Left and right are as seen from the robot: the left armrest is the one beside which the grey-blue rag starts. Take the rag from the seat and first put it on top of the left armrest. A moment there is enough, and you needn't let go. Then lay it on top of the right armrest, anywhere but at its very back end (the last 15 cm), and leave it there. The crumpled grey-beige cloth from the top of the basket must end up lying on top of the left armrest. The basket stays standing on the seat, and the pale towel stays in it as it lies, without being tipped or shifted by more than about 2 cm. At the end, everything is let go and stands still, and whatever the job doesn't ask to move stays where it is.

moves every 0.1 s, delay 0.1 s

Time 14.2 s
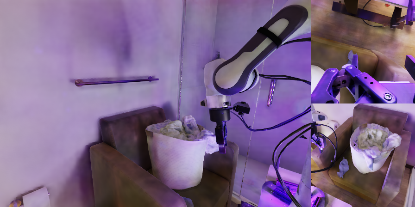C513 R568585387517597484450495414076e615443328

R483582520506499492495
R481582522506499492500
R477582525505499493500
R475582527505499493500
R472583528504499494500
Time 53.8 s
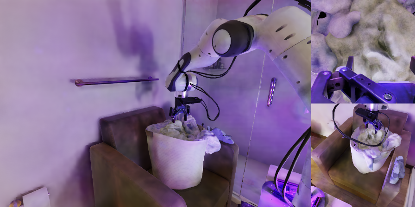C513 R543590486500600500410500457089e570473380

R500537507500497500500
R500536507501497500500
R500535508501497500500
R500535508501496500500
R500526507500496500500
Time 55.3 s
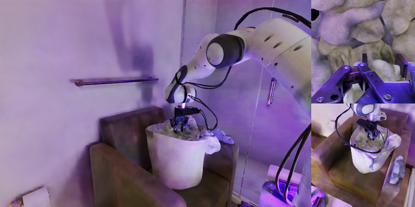C513 R542605487500600501411500455049e568481385

R502508502499499499460
R501507502
R501507502
R502507502
R502507502
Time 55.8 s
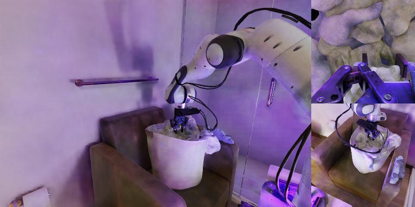C513 R542605487500600501411500455049e568481385

R501507502
R501507502
R501507502
R501507502
R501507502
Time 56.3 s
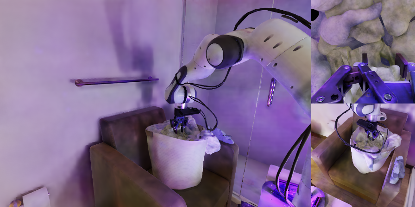C513 R542605487500600501411500455049e568481385

R501507502
R501506502
R501506502
R501506502
R501506502
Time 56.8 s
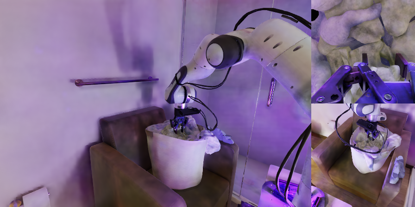C513 R542605487500600501411500455049e568481385

R501506502
R501506502
R501506502
R501493502
R501479502
R501461501
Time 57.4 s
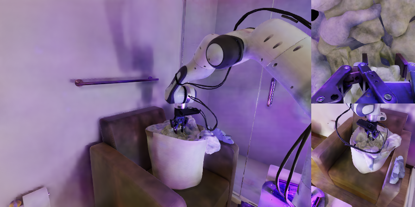C513 R542605487500600501411500455049e568481385

R501444500
R501425496500498499490
R503413493500497498460
R504408489499497498462
R505408486499498498468
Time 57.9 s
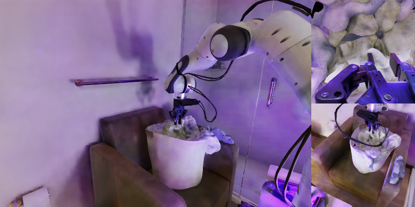C513 R539584488498600501412498452025e571473380

R506412485499499497475
R508417486499500496480
R508432488500500496490
R509445490500501496500
R511465493500502496500
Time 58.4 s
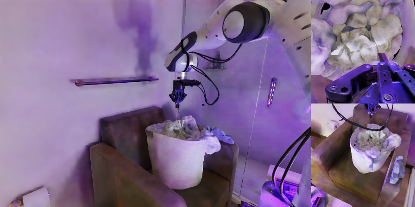C513 R537559485496600501414497449000e576463373

R512480495499502496500
R513489497499502495500
R513492498500502495500
R512492499500502495500
R511492499500502496500
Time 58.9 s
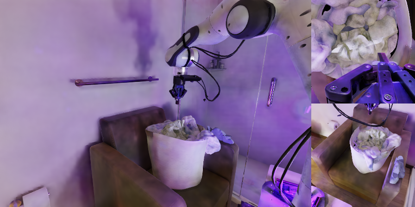C513 R538554483497600500414498449000e577461371

R509492499500502497500
R506493499
R503495499
R501497498
hold
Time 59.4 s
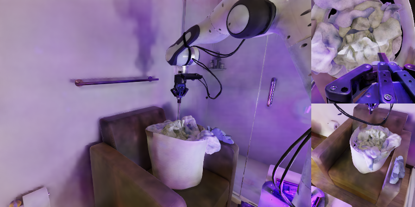C513 R540552483500600500413500450000e577461371

hold
hold
hold
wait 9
R503507509500497501514
R507514517500494501507
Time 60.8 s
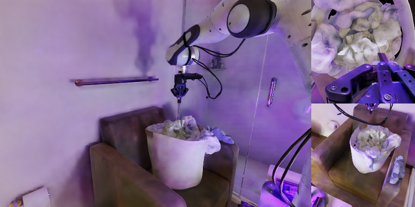C513 R540552483500600500413500450002e577461372

R514526532499489502517
R518536545498484503509
R518544557498481504524
R517548564498480505514
R514548563498480505524
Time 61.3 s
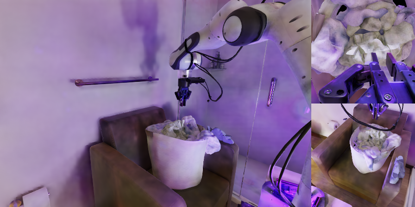C513 R549562493500600498422499438028e578468380

R511545559497481505516
R505537549497484505516
R501529542498486505511
R495519530499490504500
R492511520499493504500
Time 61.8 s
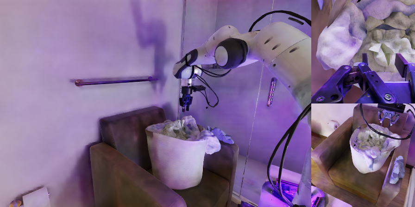C513 R556574507499600496432496426049e580482393

R490505512499495504500
R490503508499496504500
R492503507499497504500
R494504506499497504500
R495504507499498503500
